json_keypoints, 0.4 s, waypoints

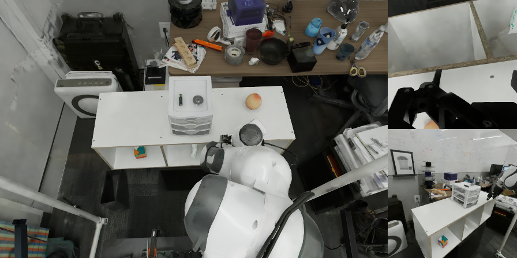R 562 -201 345, 34 -5 -94, 15 99 1, 88. Camera 128 -20 1315, 46 0 -89, 0 -100 0
{"arm": {"points": [520.8, -195.3, 457.4, 553.9, -254.6, 344.6, 570.6, -147.8, 345.2]}}

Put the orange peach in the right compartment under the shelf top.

{"arm": {"points": [578.4, -230.9, 467.3, 624.9, -289.8, 359.2, 639.4, -182.9, 361.0]}}
